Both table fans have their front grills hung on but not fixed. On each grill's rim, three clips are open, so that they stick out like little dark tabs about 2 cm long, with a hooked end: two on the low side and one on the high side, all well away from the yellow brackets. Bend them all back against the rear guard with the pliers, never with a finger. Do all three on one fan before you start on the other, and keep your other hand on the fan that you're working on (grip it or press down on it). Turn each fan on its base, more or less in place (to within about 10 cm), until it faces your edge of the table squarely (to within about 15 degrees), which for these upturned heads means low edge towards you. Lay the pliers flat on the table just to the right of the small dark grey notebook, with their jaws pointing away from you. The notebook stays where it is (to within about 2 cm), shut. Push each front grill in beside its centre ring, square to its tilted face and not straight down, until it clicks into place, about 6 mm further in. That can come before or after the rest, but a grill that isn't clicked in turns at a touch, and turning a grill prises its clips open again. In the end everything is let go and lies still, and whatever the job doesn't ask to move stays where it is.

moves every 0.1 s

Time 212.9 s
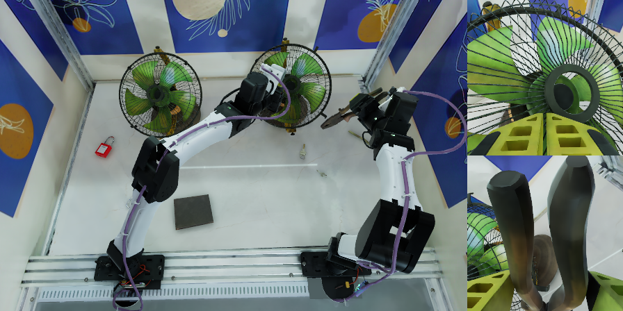C559 R593679399497546589572563470050 L533679419557530576580499440000

R510488507502509503490 L498511500497499502500
R508488506503507501490 L498511500497499502500
R506489505503506500490 L498511500497499503500
R505489504503505500490 L498511500497499503500
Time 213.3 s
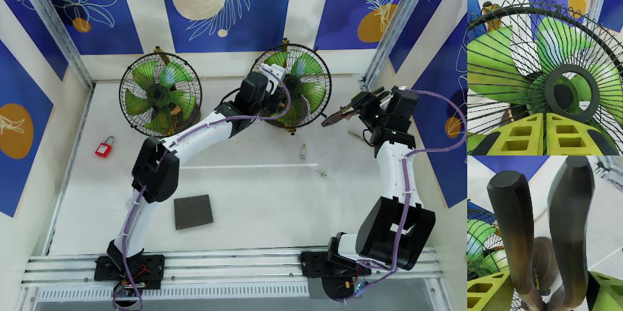C559 R594679400498547588569564468050 L533679419557530576580499440000

R505489504503505500490 L498511500497499503500
R505488504503505500490 L498511500497499502500
R505488504504505499490 L498511500497499502500
R503489503504504499490 L498511500497499502500
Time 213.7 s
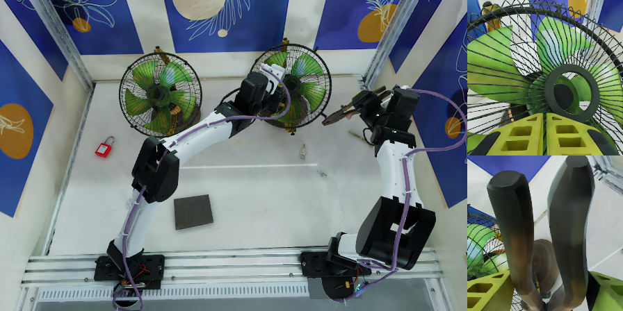C559 R595678400500547588568565466050 L533679419557530576580499440000

R502492502503502499490 L498511500497499503500
R501492502503501499490 L498511500497499503500
R501492502503501499490 L498511500497499503500
R501492502503500499490 L498511500497499502500
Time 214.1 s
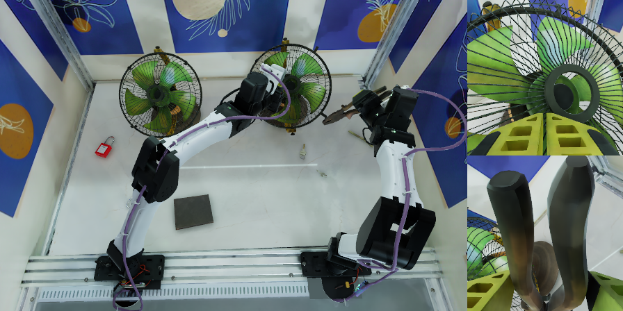C559 R595678400502547588568565465050 L533679419557530576580499440000

R500492502503500499490 L498511500497499502500
R500494501 L498511500497499502500
R500496500 L498511500497499503500
R499497500 L498511500497499503500
